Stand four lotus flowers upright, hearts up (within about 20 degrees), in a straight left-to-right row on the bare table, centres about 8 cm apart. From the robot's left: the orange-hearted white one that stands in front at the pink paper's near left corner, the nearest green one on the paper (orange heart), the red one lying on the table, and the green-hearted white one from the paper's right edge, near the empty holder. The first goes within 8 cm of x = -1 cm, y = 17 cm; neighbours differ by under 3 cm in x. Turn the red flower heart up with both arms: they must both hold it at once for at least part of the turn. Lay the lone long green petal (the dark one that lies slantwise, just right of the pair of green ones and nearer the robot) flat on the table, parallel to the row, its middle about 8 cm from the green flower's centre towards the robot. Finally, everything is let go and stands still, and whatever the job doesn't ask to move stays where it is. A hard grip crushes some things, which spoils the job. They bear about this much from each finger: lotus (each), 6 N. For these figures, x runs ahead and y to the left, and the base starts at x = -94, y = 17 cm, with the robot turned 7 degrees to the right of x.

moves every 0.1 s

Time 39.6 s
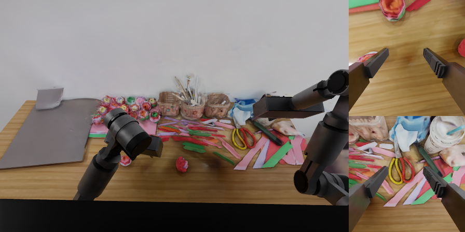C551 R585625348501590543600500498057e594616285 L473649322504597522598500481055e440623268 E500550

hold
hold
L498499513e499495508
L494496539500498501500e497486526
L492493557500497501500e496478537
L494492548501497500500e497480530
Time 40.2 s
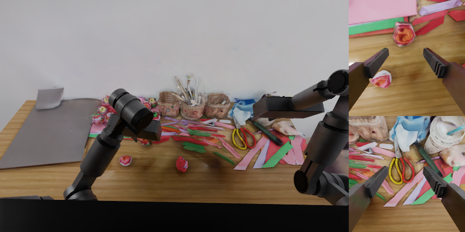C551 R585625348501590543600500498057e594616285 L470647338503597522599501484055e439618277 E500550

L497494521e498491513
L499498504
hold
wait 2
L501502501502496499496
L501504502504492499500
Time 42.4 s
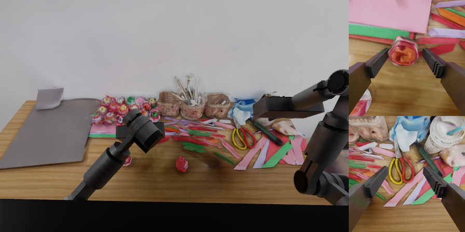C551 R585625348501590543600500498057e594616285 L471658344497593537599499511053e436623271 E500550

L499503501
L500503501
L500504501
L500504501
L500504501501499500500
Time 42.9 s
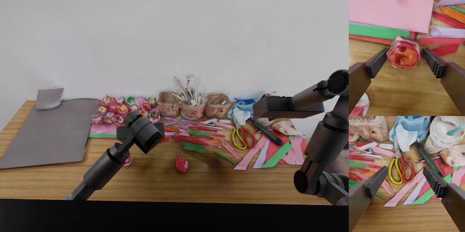C551 R585625348501590543600500498057e594616285 L471660345497593537599499511053e436623271 E500550

L500504500
L499503500
L500501500500500501495
L500500500500500500495
L500499500500500500495
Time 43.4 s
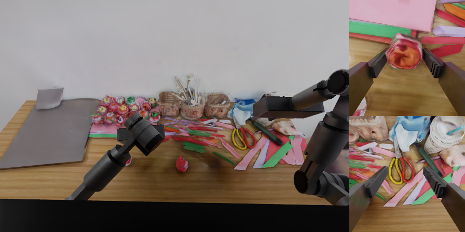C551 R585625348501590543600500498057e594616285 L471661345496593537599499512048e435624270 E500550

L500499500500500500495
L500499501500500500495
L500500500500500500495
L500499500500500500495
L500499500500500500495
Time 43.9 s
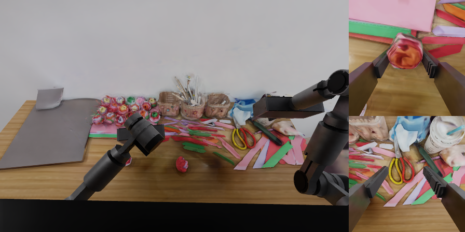C551 R585625348501590543600500498057e594616285 L471661345496593537599499512041e435624270 E500550

L500500500500500500495
L500500500500500500495
L500499500500500500495
L500499500500500500495
L500500500500500500495
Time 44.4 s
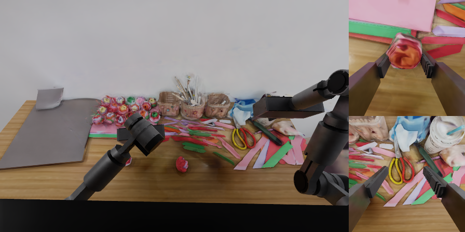C551 R585625348501590543600500498057e594616285 L471661345496593537599499512037e435624270 E500550

L500500500500500500495
L500499500500500500509
hold
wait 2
L500497500
L499494500500500501500
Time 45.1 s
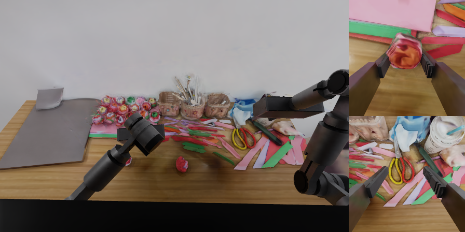C551 R585625348501590543600500498057e594616285 L471661345496593537599500512037e435624270 E500550

L499490500
L500487500
L501485501
L500485500
L500485500
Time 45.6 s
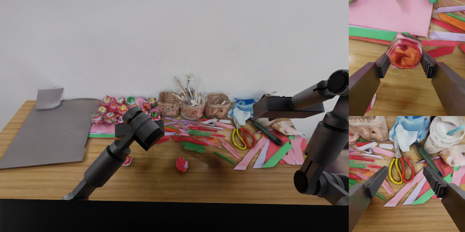C551 R585625348501590543600500498057e594616285 L470654345495593537599501512037e437622272 E500550

L500485500
L500490501
L500496501
hold
Le497499504
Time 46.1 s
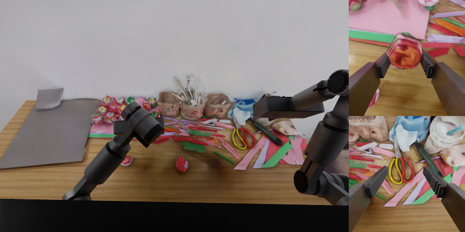C551 R585625348501590543600500498057e594616285 L471651345495593537599500512037e438620274 E500550

Le497499504
hold
hold
hold
L502503486493502501500e505496501
L505510453478507503500e517490501
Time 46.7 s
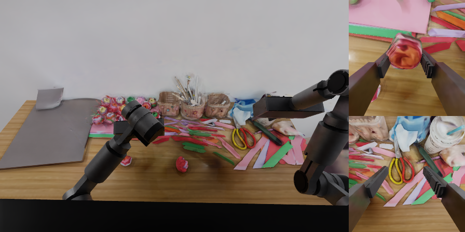C551 R585625348501590543600500498057e594616285 L471653339494596529600503509037e439620275 E500550

L507508430469511504500e524486500
L506500443475510503500e519488500
L503498474489505501500e509493500
L501499495
hold
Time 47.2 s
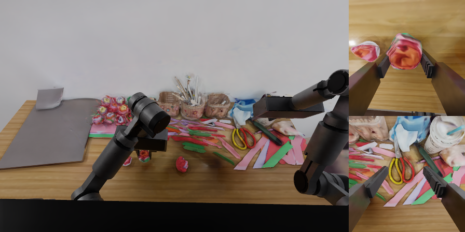C551 R585625348501590543600500498057e594616285 L472654321492600502600508497037e446616274 E500550

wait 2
L501505501
L501511501
L500514501
L500510500
L500508500e491502505
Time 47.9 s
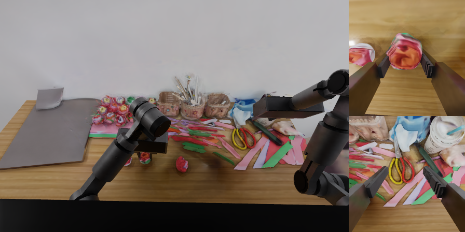C551 R585625348501590543600500498057e594616285 L473659321492600502600508497037e444618273 E500550

L500508500e490502506
L499506500
L500504500
L500501500499500500519
L500499500499500500519
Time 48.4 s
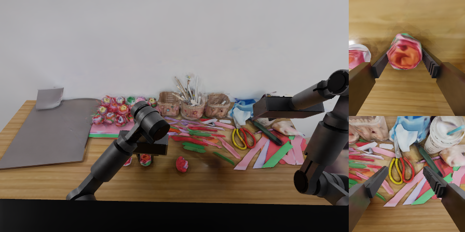C551 R585625348501590543600500498057e594616285 L473661322492600502600508496050e442618274 E500550

L501493500500500500511
L500488500e497495509
L500486500e497494510
L500486501
L500485500
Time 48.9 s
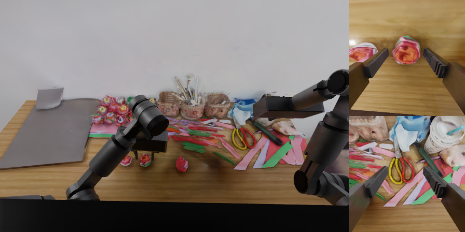C551 R585625348501590543600500498057e594616285 L472655322492600502600508496056e441616277 E500550

L500485500
L500485500
L501486500
L501491501e497495509
L500496500e494497508
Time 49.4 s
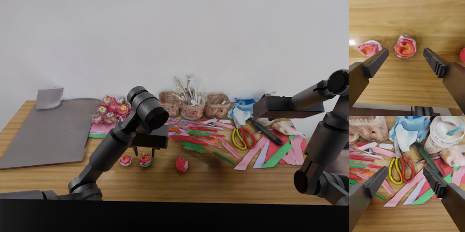C551 R585625348501590543600500498057e594616285 L473649322492600502600508497056e443614280 E500550

hold
hold
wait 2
L503499501500502500500e500499501
L510499502501509498500e500498502
L519498503502519496500e498499502
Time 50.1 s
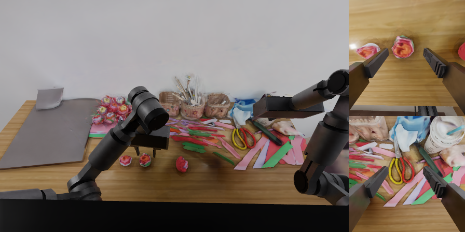C551 R585625348501590543600500498057e594616285 L476649322494600503599506486056e442613281 E500550

L528498503504527494500e497499503
L535497501505533493500e497499503
L538497498505536493500e497498504
L539497494505537493500e497498505
L538496490505536494500e496498504
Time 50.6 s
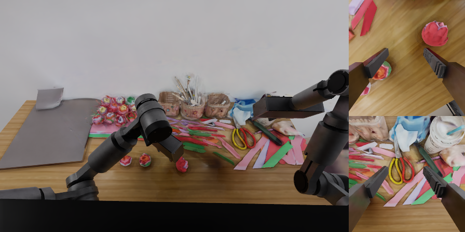C551 R585625348501590543600500498057e594616285 L495648320512599510571499429056e440613283 E500550

L535496488505533494500e497498504
L529497487505529495500e497499503
L522498488504522497500e498499502
L513499493502512498500e499499502
L505499497500504499500e499499501
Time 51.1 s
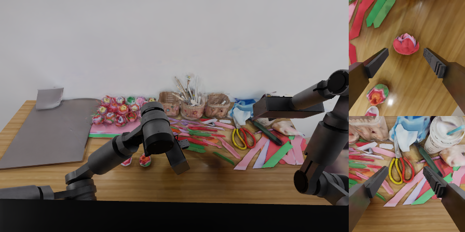C551 R585625348501590543600500498057e594616285 L506647315522597509538500408056e439613284 E500550

hold
hold
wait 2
L501505501501499499500
L503511501501498498500
L503514501501497498500
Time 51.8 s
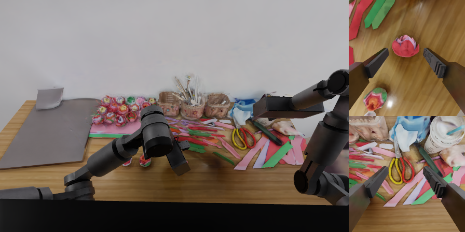C551 R585625348501590543600500498057e594616285 L507649315524596511539500408056e438614283 E500550

L503514501501497498500e504511483
L503513502e507509482
L504513501
L504513502500499500500
L503513502
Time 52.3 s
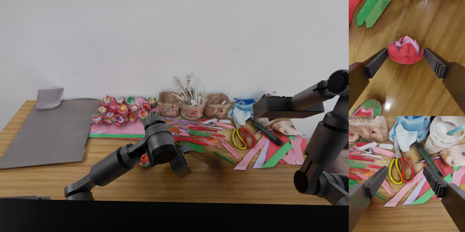C551 R585625348501590543600500498057e594616285 L509657316525596512542500409056e439618277 E500550

L503512501e505505488
L503512501e507505486
L504510500
L502505501500499500495
L500502501500499500495
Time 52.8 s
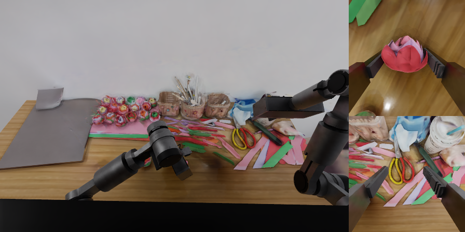C551 R585625348501590543600500498057e594616285 L510662317524596512542501409053e440620274 E500550

L500500500500500500495
L500499500500500500495e504501495
L500499500500500500495e504501495
L500500500500500500495
L500500500500500500495
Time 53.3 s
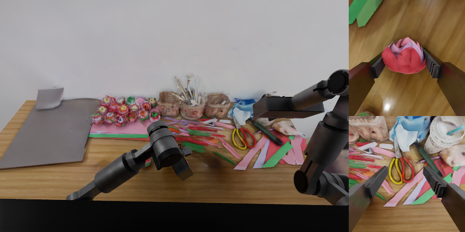C551 R585625348501590543600500498057e594616285 L510662317525596512543501409046e441620273 E500550

L500499500500500500495
L500499500500500500495
L500500500500500500495
L500497500500500500495
L500494500500500500495
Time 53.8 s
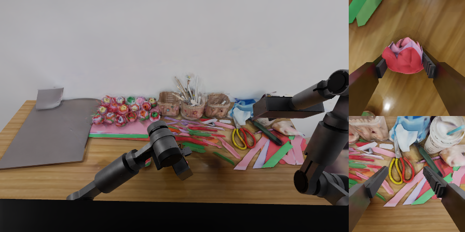C551 R585625348501590543600500498057e594616285 L510662317525596512543501409039e441620273 E500550

L498490501501501498500
L497487502501502496500
L497486501501503496500e500502496
L497488501501502497500e501502495
L494490502502503494500
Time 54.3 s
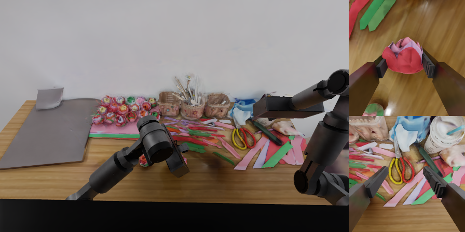C551 R585625348501590543600500498057e594616285 L509655318532594513539500408039e439621272 E500550

L492490504503506491500
L490492504503506491500
L490492504503506490500
L489492504503506489500
L490492505503506489500e481510490
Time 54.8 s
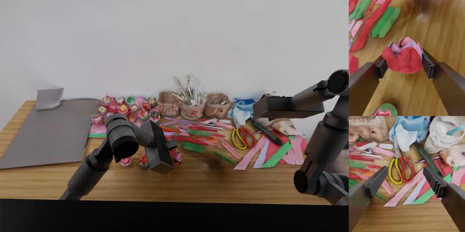C551 R585625348501590543600500498057e594616285 L504650320551585513527499404039e428627269 E500550

L490493505503506489500e481509491
L490493504503506489500
L489492504503506489500
L489492504503506489500
L490492504503507489500
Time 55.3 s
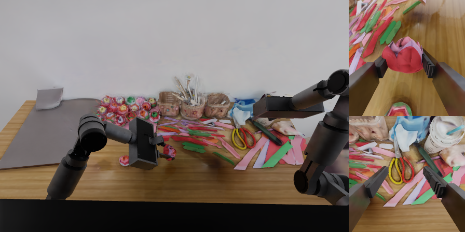C551 R585625348501590543600500498057e594616285 L499646322569572510515500401039e418631266 E500550

L490491504503507490500
L492489503503504492500
L494488502502503494500
L496488502501503495500
L497492502501502497500
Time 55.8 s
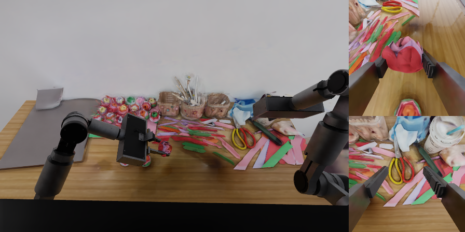C551 R585625348501590543600500498057e594616285 L496641324578563507507502400039e411631266 E500550

L499497500
hold
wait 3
R494504500498499502500e497500500
R477514498494495508500e490502496
R455526493490489516500e481506491
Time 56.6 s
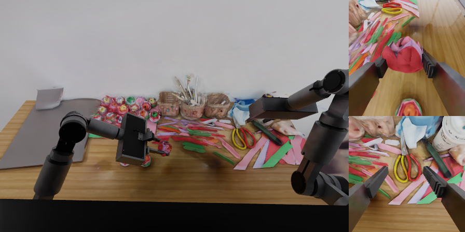C551 R578630347491592537600509503057e590617284 L495640324578562507507503400039e411631266 E500550

R433533487487486524500e473509486
R416533479484484531500e468509482
R405526471483484537500e465508479
R401514466483487541500e463507476
R405501465483490542500e464505475
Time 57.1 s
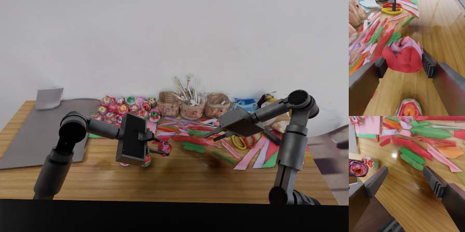C551 R531642335429571503570569516057e574621274 L495640324578562507507503400039e411631266 E500550

R418489468484494540500e469502477
R432482473486497535500e473501479
R451482481489499527500e479499484
R473488489493500516500e488499490
R490495496497500506500e495499496
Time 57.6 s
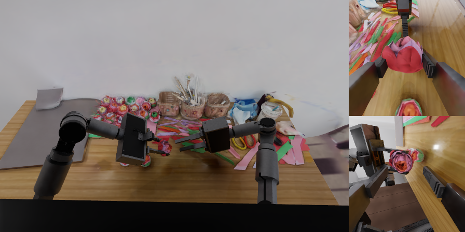C551 R504636324405528490528596502057e562622266 L495640324578562507507503400039e411631266 E500550

R498498499
R500499500
hold
hold
R495500499
R489500498
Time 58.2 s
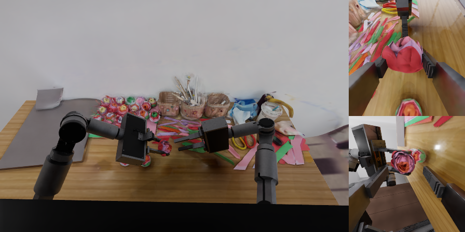C551 R503636325404527490527596502057e561622266 L495640324578562507507503400039e411631266 E500550

R486501497
R486501497
R487501498
R489502498
R490502498
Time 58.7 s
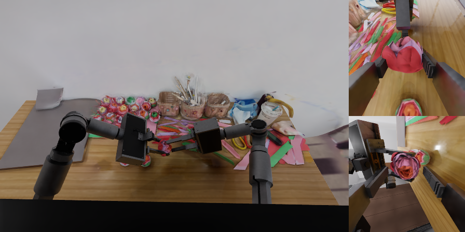C551 R496637324404528490527596502057e558621264 L495640324578562507507503400039e411631266 E500550

R490502498
R491502499
R492501499
R493501499
R494501499
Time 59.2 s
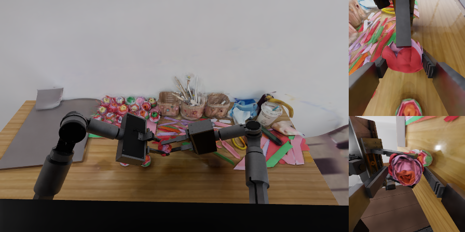C551 R492638323404528490527596502057e556620263 L495640324578562507507503400039e411631266 E500550

R495501499
R496501499
R498500499501500500495
R499500500501500500495
R499500500500500500495
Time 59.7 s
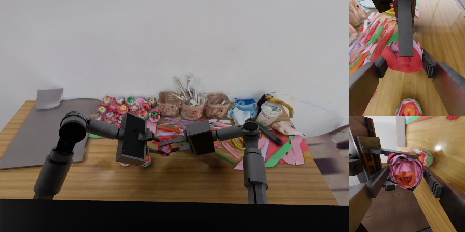C551 R490638323404528490527596503053e556620262 L495640324578562507507503400039e411631266 E500550

R500499500500500500495
R500499500500500500495
R500500500500500500495
R500500500500500500495
R500499500500500500495
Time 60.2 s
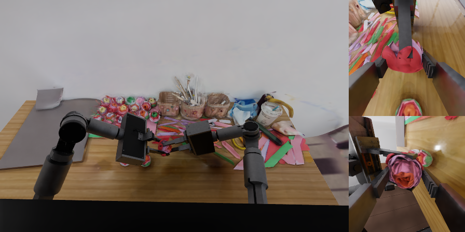C551 R491639323405528490528596503045e555620262 L495640324578562507507503400039e411631265 E500550

R500499500500500500495
R500500500500500500495
R500498500501500492495 L501497500501500492500
R500497500502500484495 L502494501502500484500
R500497499502500481500 L502493500502499481500
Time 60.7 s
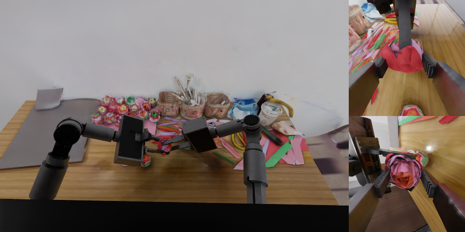C551 R491638323410542492542591505042e554619263 L496638324586549509507504400039e409633260 E500550

R501496500503500481509 L502494499501499481500
R501496500503500481500 L501494499501500481500
R501496501503500481500 L501493500502500481500
R501496500503500481500 L501492500502500481500
R501495500503500481500 L501492500502500481500
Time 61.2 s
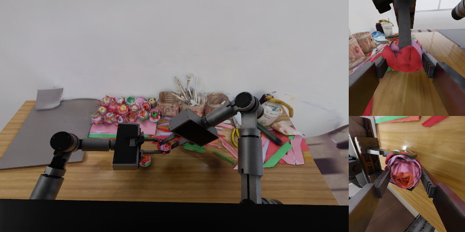C551 R491636323430572494571570507042e550615267 L496635324598516509509505401039e407636250 E500550

R500496500502500490500 L501495500501499489500
Re503499504 L500497500499499497500
Re505501503
hold
L500500500500500500520
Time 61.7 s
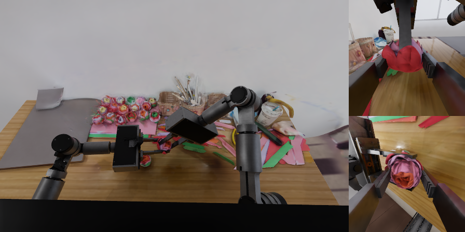C551 R491636323434575495575566508042e550613269 L496634324599510510510504401043e408636248 E500550

L500500500500500500520
L500500500500500500511
hold
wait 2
L494499499
L488499499499500501500
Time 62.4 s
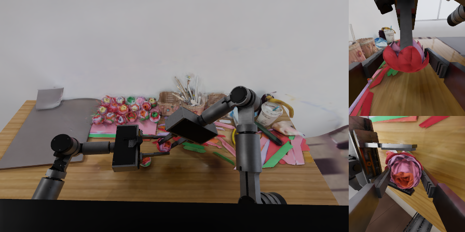C551 R491636323434575495575566508042e550613269 L495634324599510510510504401058e407636248 E500550

L486499498499500502500
L486499498499500502500
L487499499498500502500
L486499499499500503500
Re506501504 L486499499499500503500
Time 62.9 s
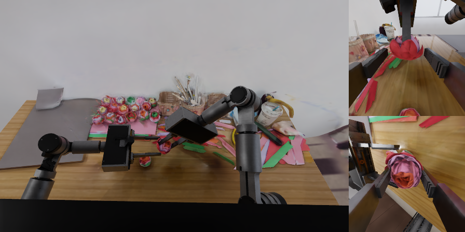C551 R491636323434575494575566508042e550613269 L488634324598515510510502401058e403636248 E500550

Re506502504 L486500500
L488500504499500503500
L490500509499500505500
L490500511500500506500
L491500509500500505500
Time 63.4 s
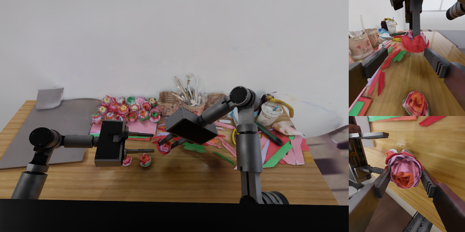C551 R491636323434575494575566508042e551614270 L482634327597522510510501401058e398634252 E500550

R500504500501497496500 L494500511500500505500
R501507501502494493500 L496500513500501506500
R501510501504492491500 L497500514500501506500
R501512501505490489500 L496500514501500506500
R501513501506489488500 L496500514501500505500
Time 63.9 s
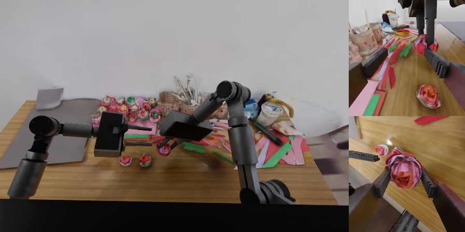C551 R491641323448585491582553522042e551611275 L480634334594532510509503400058e396632261 E500550

R501513502506489488500 L497500513500501505500
R502513502506489487500 L497499513500501506500
R501512502506489487500 L496499514500500506500
R501513501506489488500 L496500514500500505500
R501513501506489488500e498490509 L497500514501501505500
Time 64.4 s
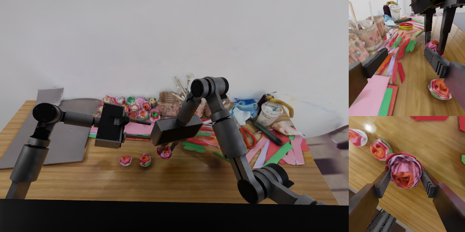C551 R492649323471595491585529544042e549605279 L478634341591541509508504400058e395628270 E500550

R501514502505489487500e496488509 L497500514501501506500
R502513503506489487500 L496500514500500507500
R501512502506490488500 L497500514500500507500
R501512501505490488500 L497501514501501507500
R501512501504492491500 L497501514501501508500
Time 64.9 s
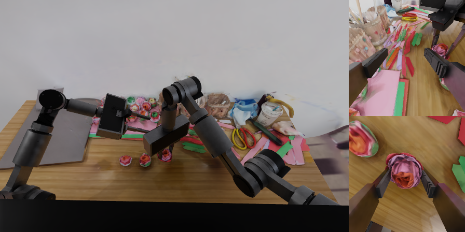C551 R493656324494600497578506562042e545600282 L477635348585552508506506400058e395622280 E500550

R500511501503495495500 L498501514501500508500
R500512501502496496500 L498501514501500509500
R500510500501498497500 L498502514501500510500
R500508500 L498502514501500510500
R501508500 L499502514501500510500
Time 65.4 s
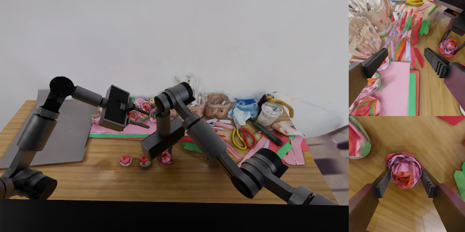C551 R492661324500600499575501566042e544599281 L475637356574566510505509401058e396616289 E500550

R501506500 L499502513501500510500
R500504501 L499502511501500510500
R500502501500500500514 L500502512502500511500
R500500500500500500514 L500503513502500512500
R500499500500500500507 L500504514502500513500
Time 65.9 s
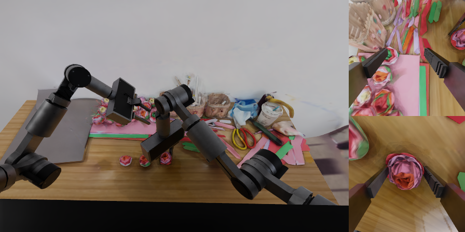C551 R492662324500600499575501566055e544599281 L475639362559580512503512401058e400608297 E500550

R501500500 L500504514502500514500
R501495500 L500503514502500514500
R500490500 L500502513502500513500
R500493500 L500500508501500507500
R500492500 L500501508501500507500
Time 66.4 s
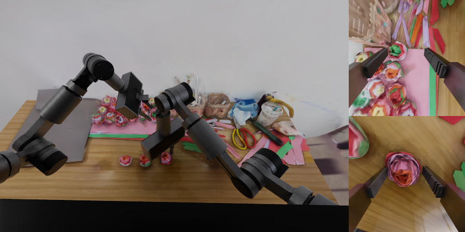C551 R493660325500600500575500566055e544599281 L475641368541590514500516401058e407599304 E500550

R500490500 L500503509501500510500
R500491501 L501501508501501508500
R500492500 L501499507501500505500
R500491500 L500501505501500505500
R500491500 L500500505501500505500
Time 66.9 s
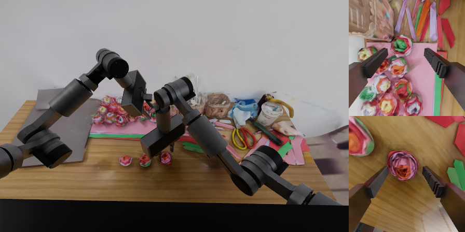C551 R493656325501600500575500566055e543597282 L475643371530594516498517401058e412594307 E500550

R500492500 L500500504501500504500
R500494500 L500500504500500503500
R500494500 L500501503500500504500
R500494500 L501500503501500503500
R500494500 L501500503501500503500
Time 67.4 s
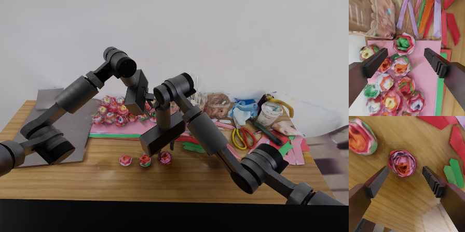C551 R493653325501600500575500566055e543596283 L475643373523596517497518402058e415591308 E500550

R500495500 L500500503
R500495500
R500495500
R500495500
R500495500
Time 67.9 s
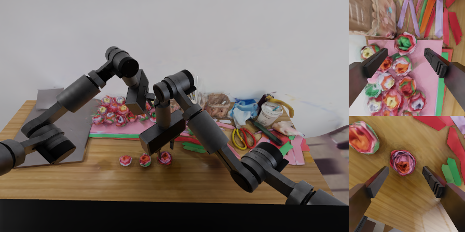C551 R493651325501600500575500566055e543595283 L475643374522596517497518402058e416590309 E500550

R500496500
R500496500
R500495500e496498497
R500495500e496498497
R499496499
